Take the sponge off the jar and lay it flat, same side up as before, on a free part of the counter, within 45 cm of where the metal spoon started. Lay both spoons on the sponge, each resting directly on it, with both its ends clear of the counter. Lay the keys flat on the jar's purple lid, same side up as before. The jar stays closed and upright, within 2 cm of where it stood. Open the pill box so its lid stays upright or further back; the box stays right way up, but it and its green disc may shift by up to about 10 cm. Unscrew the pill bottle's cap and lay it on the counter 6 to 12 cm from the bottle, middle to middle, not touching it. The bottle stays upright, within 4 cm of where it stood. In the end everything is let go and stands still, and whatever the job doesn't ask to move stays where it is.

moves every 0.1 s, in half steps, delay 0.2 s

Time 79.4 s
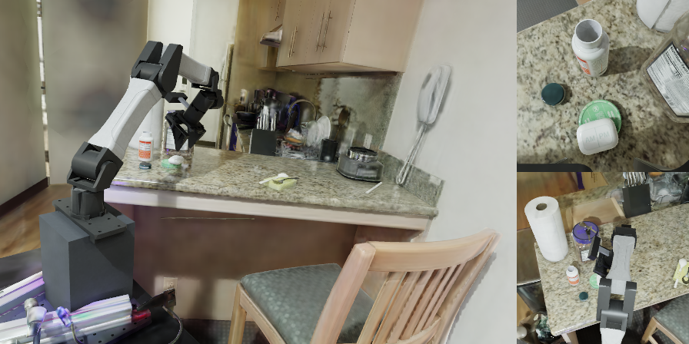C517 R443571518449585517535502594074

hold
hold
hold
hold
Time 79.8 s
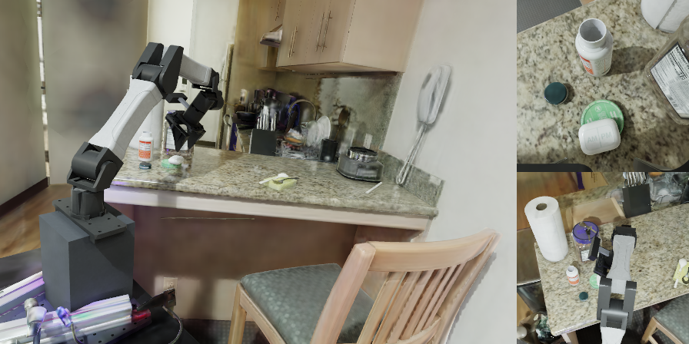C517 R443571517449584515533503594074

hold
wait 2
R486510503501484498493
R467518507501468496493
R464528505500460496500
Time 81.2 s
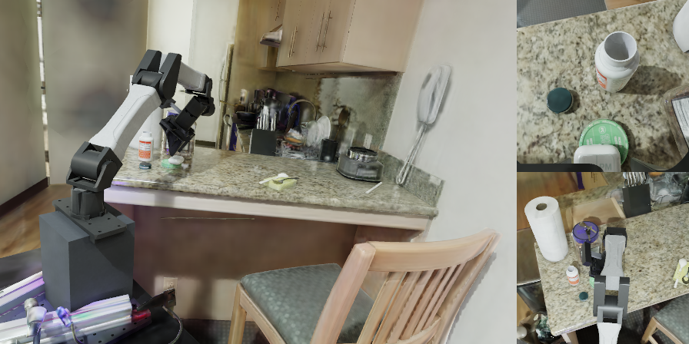C517 R436577519446584505511502599067

R508516495
R508510497
R508506497
R508506497
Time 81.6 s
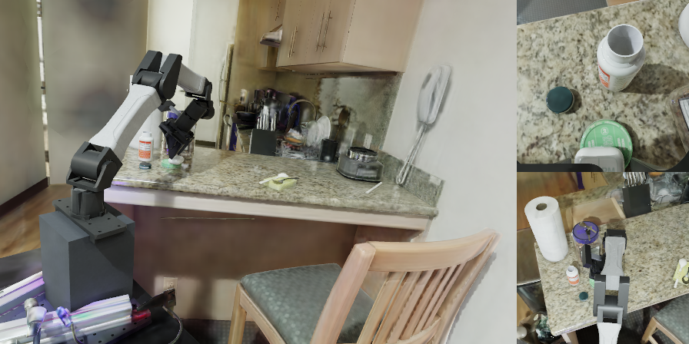C517 R436579519446584504511502599067

R508506495
R506504496
R503502497
hold
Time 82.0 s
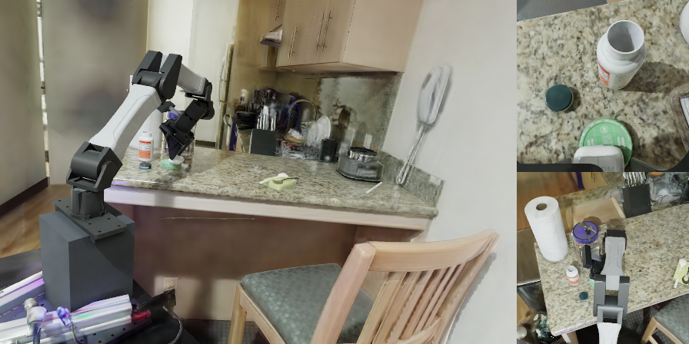C517 R436580519447585503510503599067

R502494501
R502494501
R500494500
R500494500
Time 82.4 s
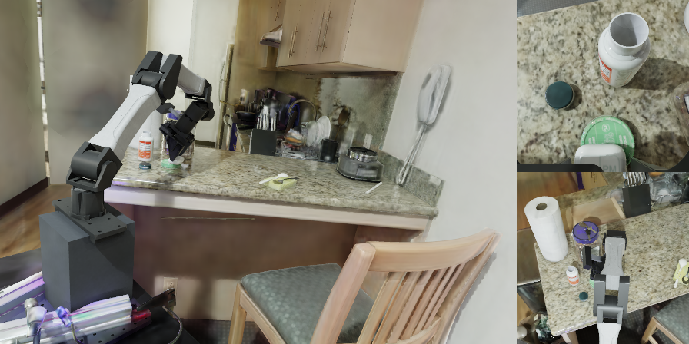C517 R437581518448585503510503599067

R498494499
R500494500
R499494502
R499492502
R499492502
R499492502
R499492502
R499494502
R499496502
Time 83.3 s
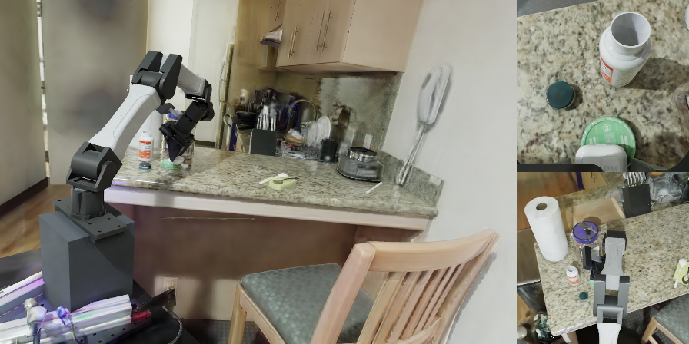C517 R437580518448585503510503599067

hold
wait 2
R500502500499500502485
R500502500499500502485
R499502502500500500495
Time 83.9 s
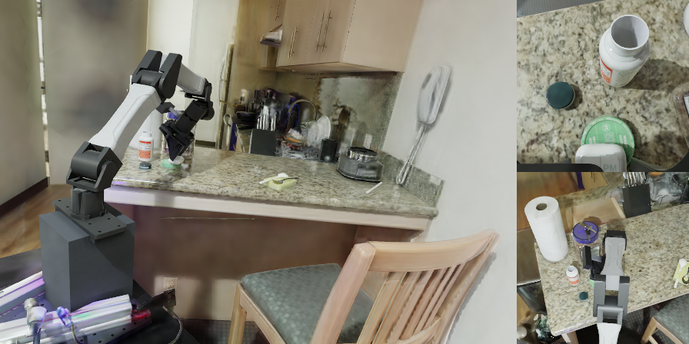C517 R437580518448585503510502599057

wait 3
R501500503500506504506
R503496503501512509500
R502492507502520516500
R502490507503526520500
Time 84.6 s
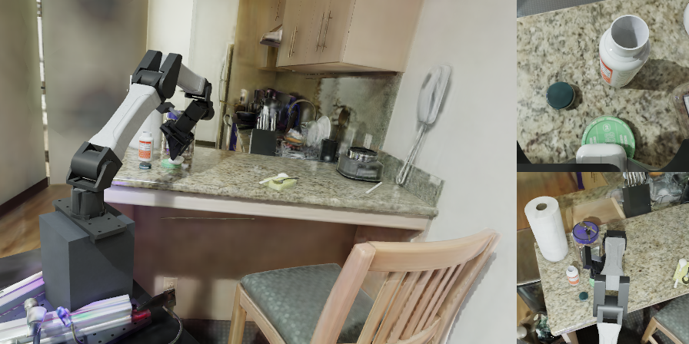C517 R436580518447585504511502599056

R503488508504532523500
R500488504503532525500
R500486506506532524500
R498486510508532524500
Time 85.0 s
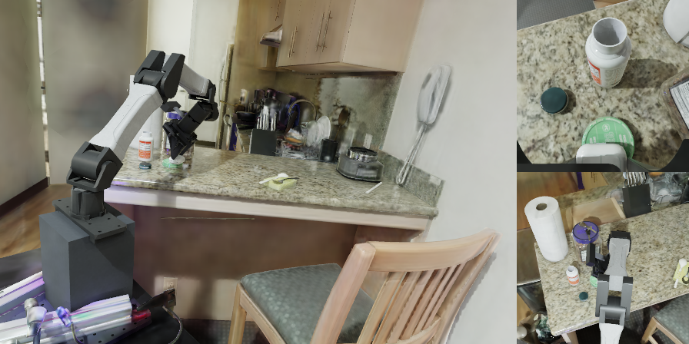C517 R437579519441579512523503597056

R498484510510534523500
R499484513510534523500
R501484513512534524500
R504484517515532523500
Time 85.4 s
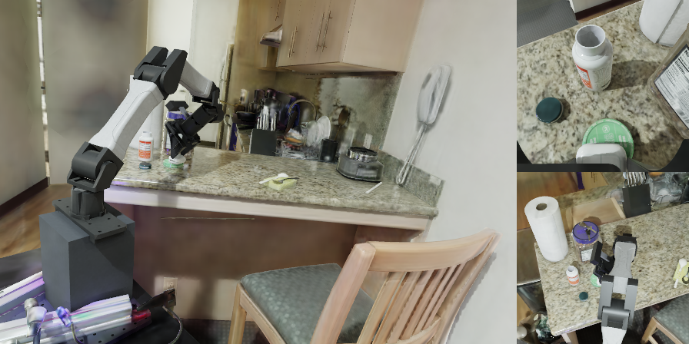C517 R438578519436573524538503593056

R505484515515532523500
R507484516515532523500
R506482517517532522500
R507482516517532522500
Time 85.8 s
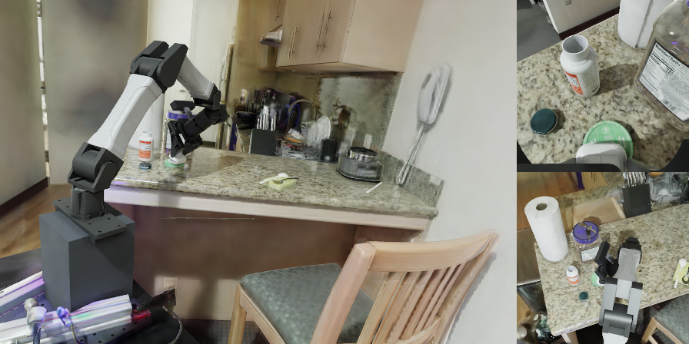C517 R438577519434565537552503586056

R507482516518532520500
R509480516520532521500
R511480517521532519500
R511478517523532519500
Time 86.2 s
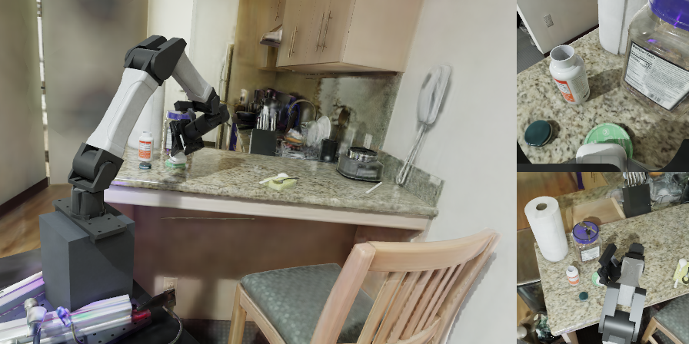C517 R439577519435556552564504577056

R513478518523532517500
R513476518523532517500
R513476518524532516500
R513476516527532514500
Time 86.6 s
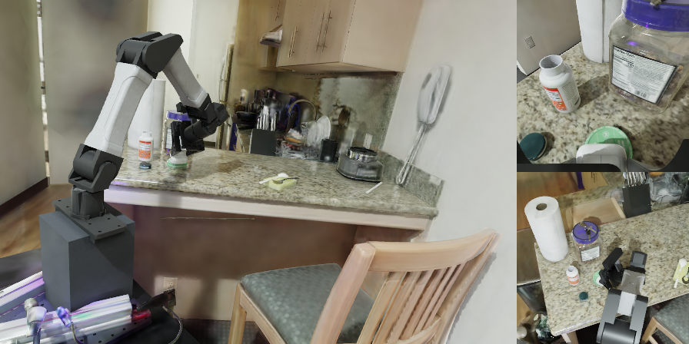C517 R439576519441547566576504565056

R514478514527532514500
R516480515527532513500
R518484513524530509500
R518486513523530507500
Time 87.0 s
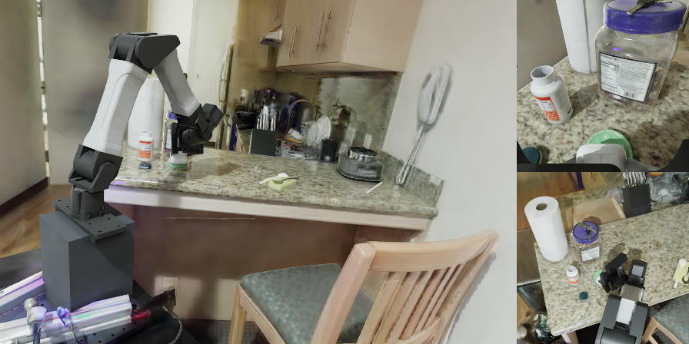C517 R439576519448536578584504554056

R519486512518522505500
R517486511512516502500
R514486509508510501500
R511494504504508500500
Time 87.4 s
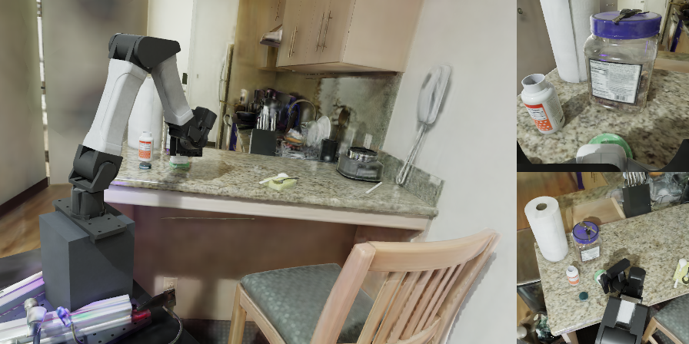C517 R440575520455527585589503546056

R506502500502506501500
R505504498
R503506497
R503506497
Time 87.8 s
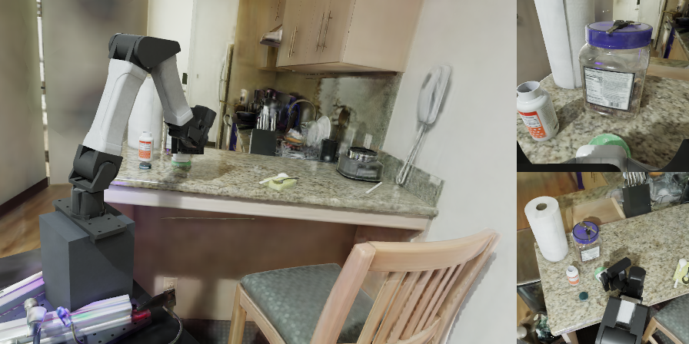C517 R441574521457525586590501544056

R503504499
hold
hold
R498504499
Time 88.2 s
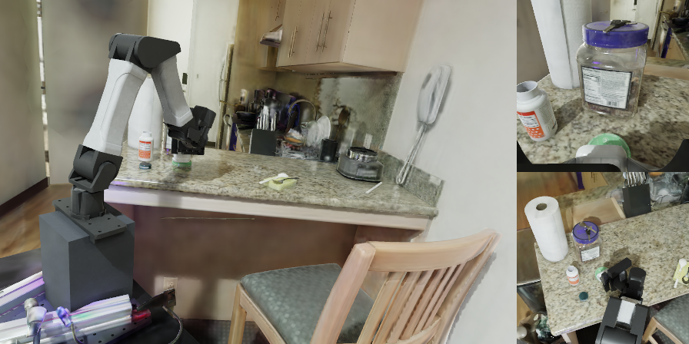C517 R442574521458525587590501543056

R498504499
R498504499
R499504497
R498504499
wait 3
R500502500498500499518
R500502500498500499518
R500502500498500499512
hold
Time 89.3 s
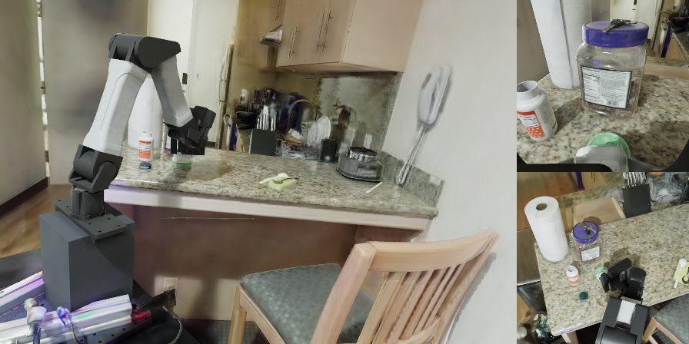C517 R442574521458525587590502543076

hold
hold
hold
hold
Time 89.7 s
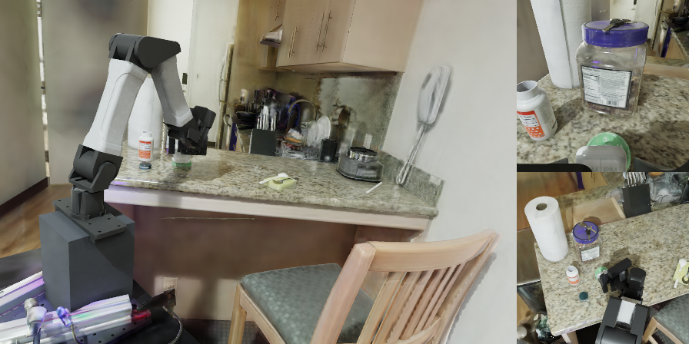C517 R442575520458526587590502543074

hold
R499500504486500492500
R500500506471500487500
R502500507460500481500
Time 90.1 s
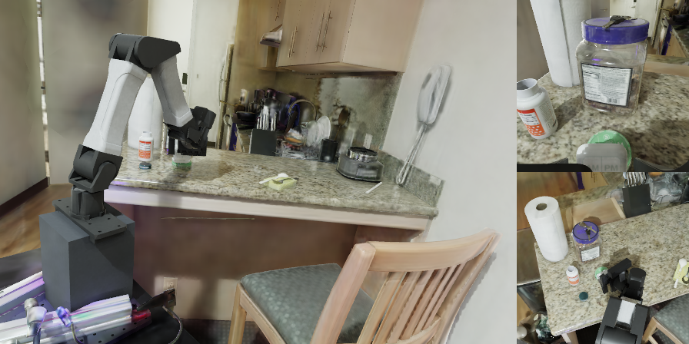C517 R442576520458528586590503543074

R494496504455498476500
R492506493449500476500
R491520484445500477500
R494526476440502477500
